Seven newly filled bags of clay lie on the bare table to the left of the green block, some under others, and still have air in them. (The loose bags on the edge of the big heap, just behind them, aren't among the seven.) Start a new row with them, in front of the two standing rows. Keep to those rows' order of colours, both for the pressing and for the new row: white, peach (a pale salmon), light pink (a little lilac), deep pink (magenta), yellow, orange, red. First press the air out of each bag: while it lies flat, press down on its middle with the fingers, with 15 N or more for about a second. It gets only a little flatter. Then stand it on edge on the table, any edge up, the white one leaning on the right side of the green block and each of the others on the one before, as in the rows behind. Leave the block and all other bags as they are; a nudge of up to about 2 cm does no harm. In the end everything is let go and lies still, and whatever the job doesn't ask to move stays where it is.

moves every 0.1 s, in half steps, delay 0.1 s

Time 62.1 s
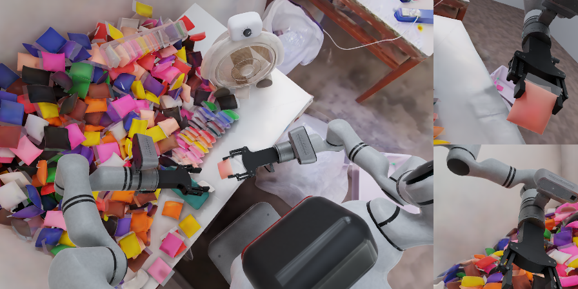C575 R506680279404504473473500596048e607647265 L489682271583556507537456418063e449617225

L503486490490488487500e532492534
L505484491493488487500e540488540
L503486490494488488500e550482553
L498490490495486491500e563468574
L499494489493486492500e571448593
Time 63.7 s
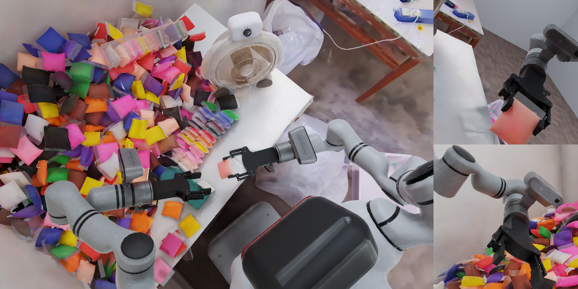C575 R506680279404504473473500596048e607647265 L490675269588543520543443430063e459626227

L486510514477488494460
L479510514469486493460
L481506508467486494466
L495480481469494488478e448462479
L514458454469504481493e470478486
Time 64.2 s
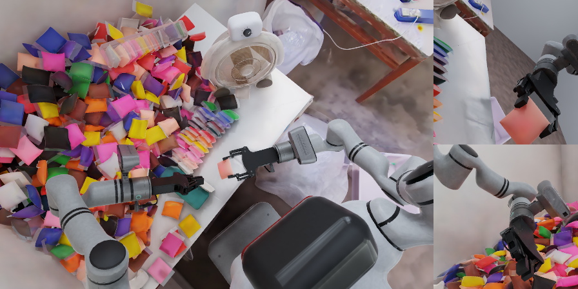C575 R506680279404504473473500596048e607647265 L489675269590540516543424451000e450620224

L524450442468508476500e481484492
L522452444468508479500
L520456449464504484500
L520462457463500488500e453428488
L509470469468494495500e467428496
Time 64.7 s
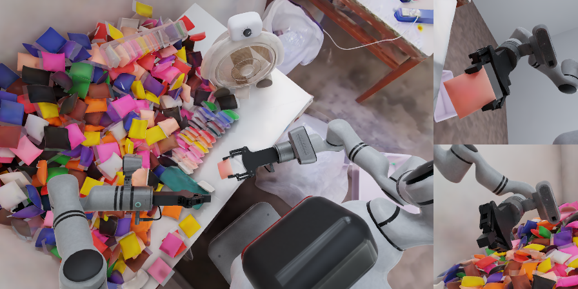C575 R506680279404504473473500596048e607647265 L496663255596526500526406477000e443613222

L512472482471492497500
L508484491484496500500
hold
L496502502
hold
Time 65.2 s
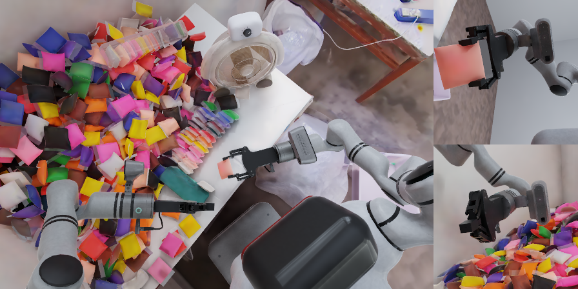C575 R506680279404504473473500596048e607647265 L497660252597525500525404489000e439603221

hold
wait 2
L502508501488498511500
L502518504477496522500
L499528507475496528500
L498536506476496530500
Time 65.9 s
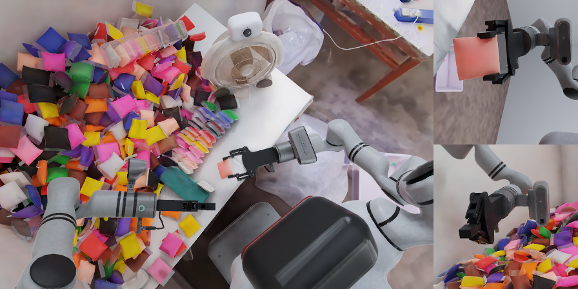C575 R506680279404504473473500596048e607647265 L498663253593537498537407504000e439596223

L492544494475494531500e518446525
L484550485476492532500e520450523
L476550473478492531500
L470548463480490528500
L477532474488494518500
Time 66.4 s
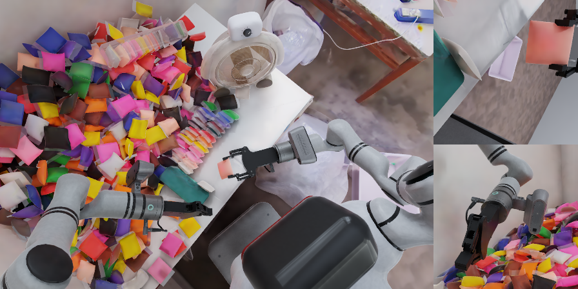C575 R506680279404504473473500596048e607647265 L494676247581559494558423526000e442585227

L474526469489494517500
L467530458485492522500
L467528458487492520500e509470505
L468524464488490521500e513468506
L465524454486488524500
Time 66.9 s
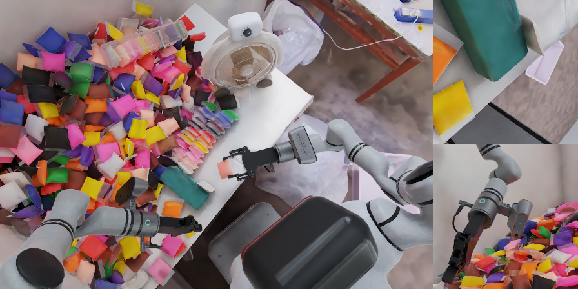C575 R506680279404504473473500596048e607647265 L487683237571570491567437539000e443578226

L469520459489492520500
L466518460489490520500
L462522451488488524500
L467518458489490520500
L466516460491488521500
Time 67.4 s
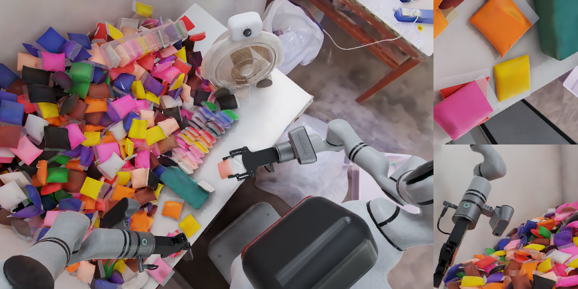C575 R506680279404504473473500596048e607647265 L479688226559580489573454551000e444571225

L459518452489486527500
L469512462491488521500e513480506
L473510470492488522500
L470512463489484527500
L472510462488480531500
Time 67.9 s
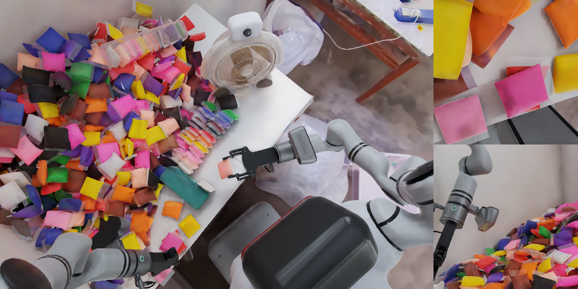C575 R506680279404504473473500596048e607647265 L471692214541590486572477565000e448566226

L471510472491480534500
L478506477492480532500
L479504481492480532500
L484504487496488520500
L489504488499498507500
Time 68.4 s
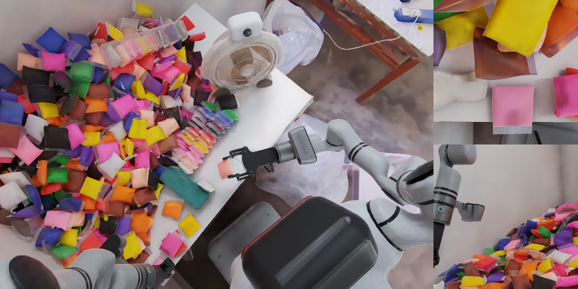C575 R506680279404504473473500596048e607647265 L465693208519597484563500578000e451561227

L490504490
L494502488
L493502489
L493502492
L495502493
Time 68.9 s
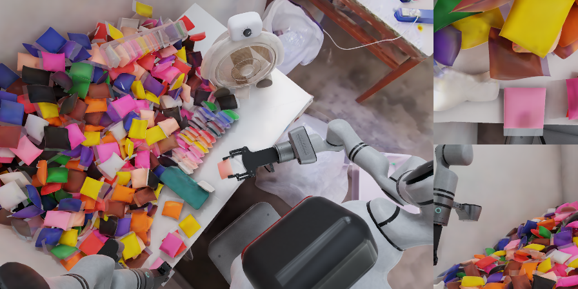C575 R506680279404504473473500596048e607647265 L464694205519597485563500578000e450562225

L497502495
L495500496
L495500496
L497502495
L497502495
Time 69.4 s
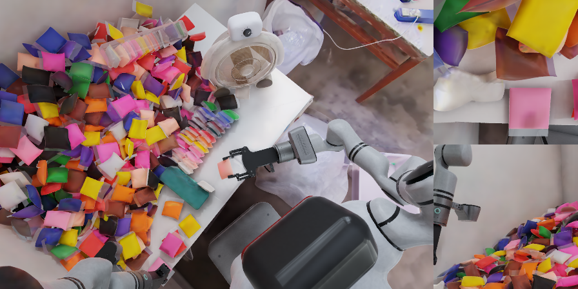C575 R506680279404504473473500596048e607647265 L463694204518597485563501578000e448562225

hold
hold
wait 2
R493510497508496491490 L493510502
R485518493515490481490 L485518506
R488518496514490483490 L489518504
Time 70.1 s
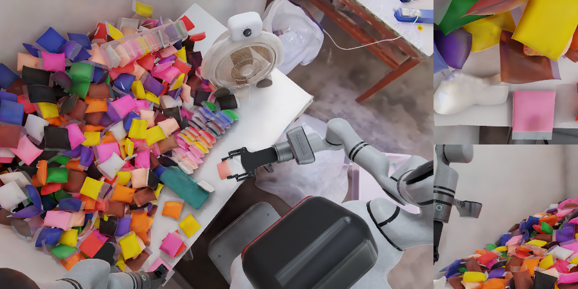C575 R504682278405511470470498595048e607646266 L460696205518597485563501578000e447564224

R488520498513490484490 L493518502
R485524496513490480490 L495520503
R484520495515488481490 L495520503
R487522494517488483490 L496522502
R484524495515488481490 L496524502500502497500
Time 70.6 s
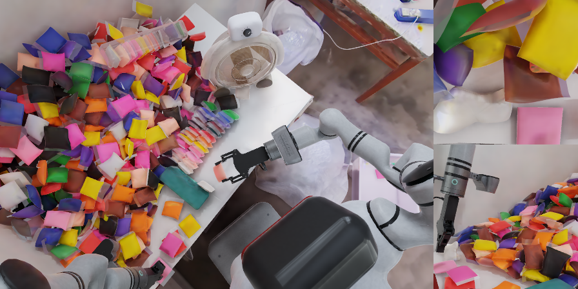C575 R500687277412529464460494592048e608644273 L458701205518597485563501578000e446569225

R484522495514488483490 L496522502
R485522496514486483490 L500520500
R485522496515486481490 L502518501
R485520496515486484490 L500516500
R491512498510492490490 L500510500
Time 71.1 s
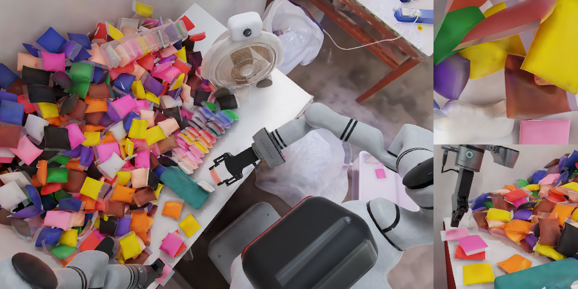C575 R497693275422547458449492586048e605642283 L457706206519597485564500577000e444573226

R491512498508492491490 L503508500
R491514495510490488490 L502510501
R490514497511488486490 L500510500
R491512498510490490490 L500508500
R491512498510488488490 L502508501
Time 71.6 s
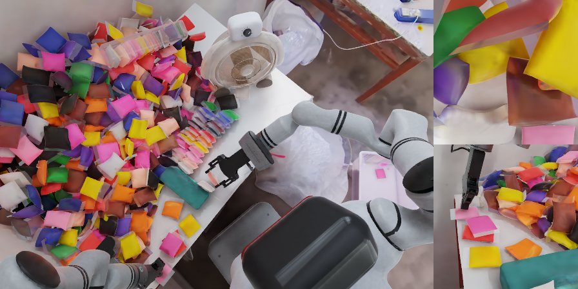C575 R495696274431557456442491581048e599639291 L457708206519597484564500577000e443576226

R493514497510488485490 L502508501
R491510498510488488490 L502506501
R495510496509488489490 L502506501
R495508496510488488490 L502506501
R495506496510486485490 L502506501
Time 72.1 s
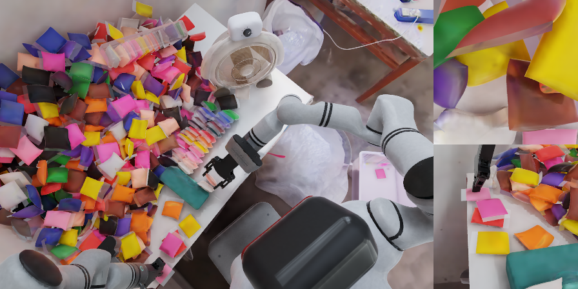C575 R493700272443569455433494574048e591636298 L457709206519597484564500577000e443577226

R494506498510486488490 L502506501
R496504499509488489490 L502504501
R497506495510486485490 L502506501
R493504492511482480490 L502506501
R492502494510484485490 L502506501
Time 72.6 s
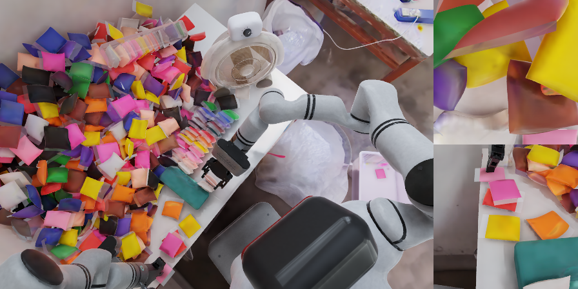C575 R493701272460579455424499565048e580631303 L457710206519597484563500577000e443578226

R492500494505490494490 L502506501
R496502492501494496490 L502506501
R495502491 L502508501
R493500489 L502508501
R496502492 L502506501
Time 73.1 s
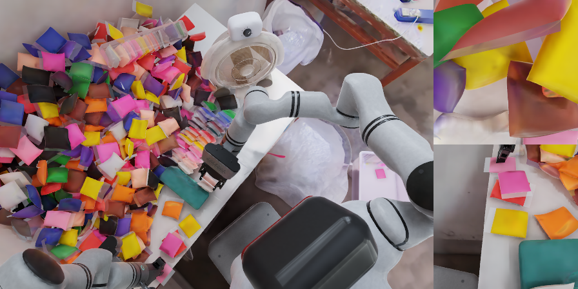C575 R492702271465582455421500561048e573629305 L457711206519597484563500577000e443579226

R497504495 L502504501
R498504496500500500517 L502504501
R498502496500500503517 L502504501
R497500497500500503514 L502504501
L502504501
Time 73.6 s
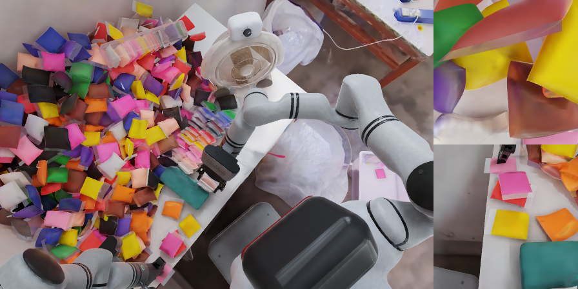C575 R491702270464582455421500562063e573629305 L457711206519597484563500577000e443579226

L502504501
L502504501
L502504501
L502504501
L502504501
L502504501
L502504501
L502504501
L502504501
L502504501
L502504501
R505492504 L500492500502502501540
R509484508 L500480500502502501540
R510486510 L500482500500500500540
R510484513495510506500 L503488500500500500540
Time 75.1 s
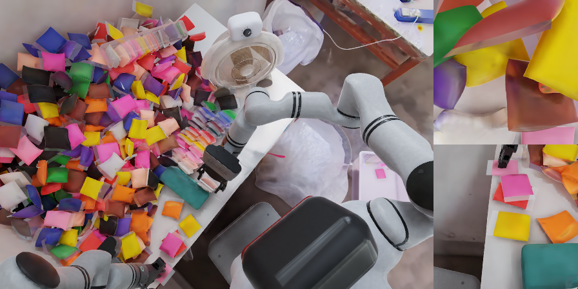C575 R492700271464582455421499561063e576629304 L457708207519597486564499577032e443577226

R512480514492516514500 L500490490499500502532
R516480518489520520500 L503492490499500502520
R517478517487522523500 L508496496500500500508
R520480516484524523500 L506500499
R520480516484524523500
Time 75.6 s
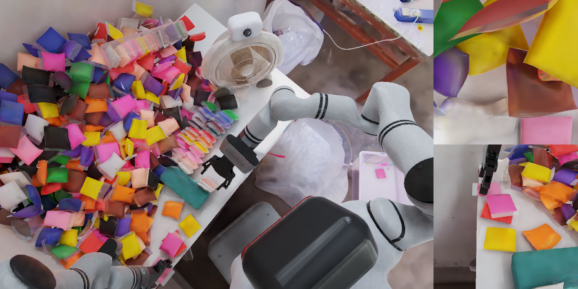C575 R495694273443569454432492573063e592633299 L458707205519597485564500577063e443575225

R519480515484524523500 L502504501
R520480513484522523500 L502508501
R518480512481522523500 L502510501
R517480511480520522500 L501512498
R511488506487514513500 L502508501
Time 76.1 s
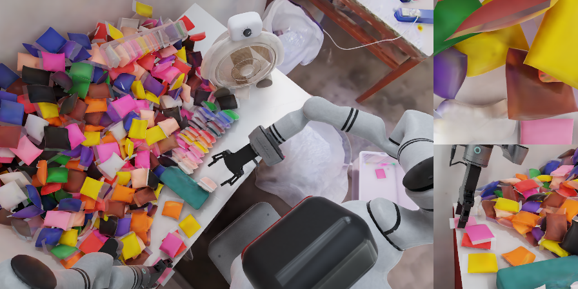C575 R499689277423548458448489585063e606639286 L458709205519597485564500577063e442576225

R510488503488512511500 L503506500
R509482505488512518500 L502506501
R512486507487512516500 L500506500
R509486505486510514500 L502504501
R509486505487510516500 L503504500
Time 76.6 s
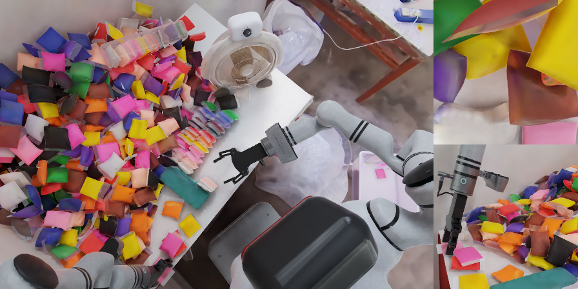C575 R501686278414534462457491590063e610642277 L458710205519597485564500577063e442578225

R509488505487510513500 L502504501
R507488503490508510500
R506488505491508511500
R506490505491508511500 L502502501
R506492505492506509500 L502504501
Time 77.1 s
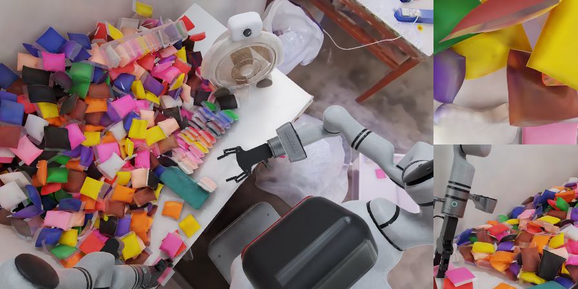C575 R503684279409523466463494593063e610644271 L458711205519597485564500577063e442578225

R506490505492506509500
R507490503492506509500
R506492502494504508500
R505492504494504508500
R506490505492506509500
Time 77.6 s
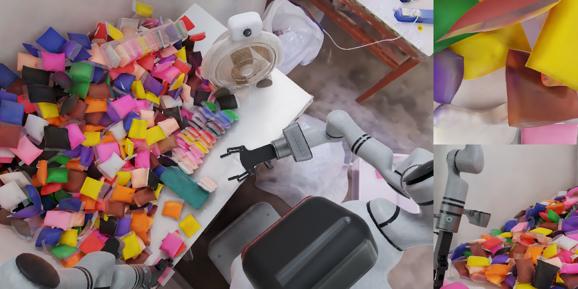C575 R505682280406514469468496595063e609645268 L458711205519597485564500577063e442579225

R506490505492506509500
R506492505492506509500
R506492505492506509500
R506490505492504509500
R503492503495502506500
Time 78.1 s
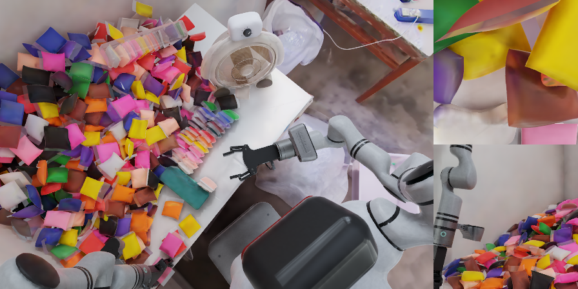C575 R507680281404505472472500596063e608646266 L458711205519597485564500577063e442579225

R500496503
hold
hold
hold
hold
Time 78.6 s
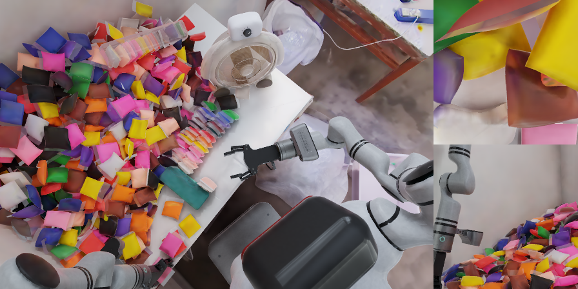C575 R507680281404503473473500596063e607647266 L458711205519597485564500577063e442579225

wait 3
L500504500500500500464
L500506500500500500464
L502502501500500500473
L500500500500500500480
L500500500500500500480
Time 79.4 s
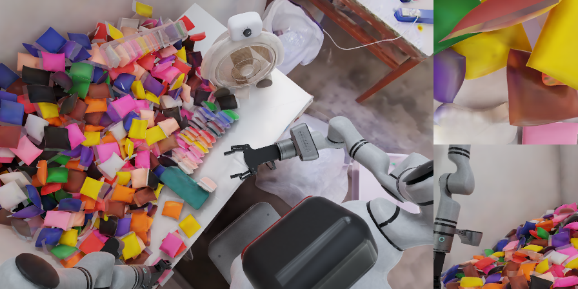C575 R507680281404503473473500596063e607647266 L458711205519597485564500577048e442578225

L499488502500500500480
L499488502
L499494502e502494501
hold
hold
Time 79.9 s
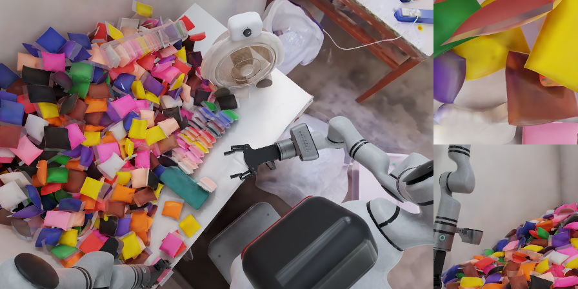C575 R507680281404503473473500596063e607647266 L458710205518597485564500577048e442577225

L502478501
L503458503
L506448521503506497490
L512444533505512497490
L518450548509524492490
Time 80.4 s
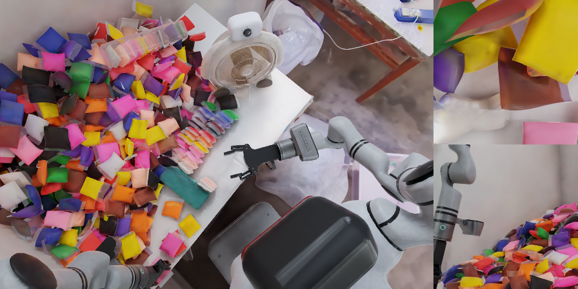C575 R507680281404503473473500596063e607647266 L459702207519597485566499575048e446570226

L523456552513532487490
L522466559516536487490
L525472558514534488490
L527476563516536490490
L527480563517536488490
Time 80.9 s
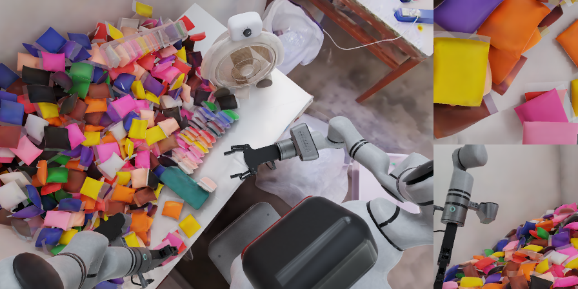C575 R507680281404503473473500596063e607647266 L466692222526596490585482550048e453561228

L529482562517536488490
L528484561516534490490e520496513
L531486561516534490490e520500513
L531488561518534491490
L532490559519536489490
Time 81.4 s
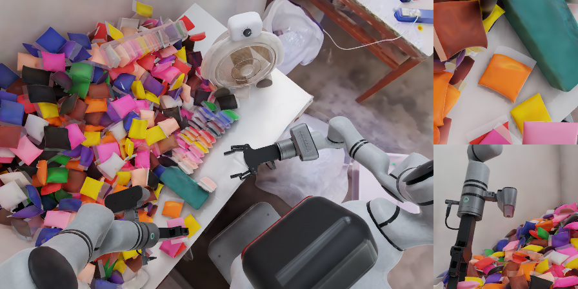C575 R507680281404503473473500596063e607647266 L473688237533594495593468518048e456560230

L531492561519534489490
L532494559518532491490
L533494558518534491490
L534494556519534492490
L534496556519532492490
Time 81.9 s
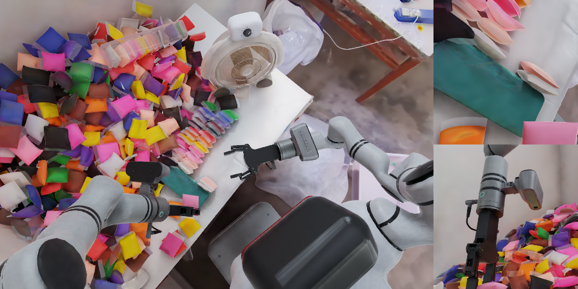C575 R507680281404503473473500596063e607647266 L481686254539592501591461482048e457563232

L536496554519532492490
L534496556521532494490
L537498553522532492490e513520518
L540498553522532492490e515522520
L539500547521532494490
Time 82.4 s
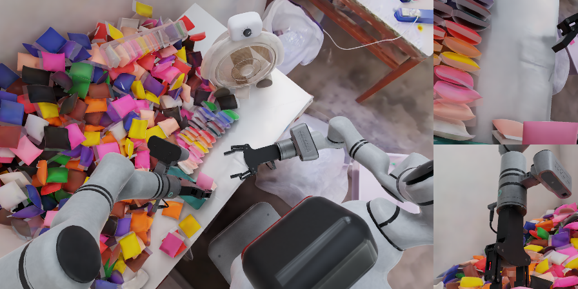C575 R507680281404503473473500596063e607647266 L490685268546589506578463450048e458568235

L539498544522532495490
L531502532522530495490
L529500528524530496490
L522502520524530496490
L521500519524530496490
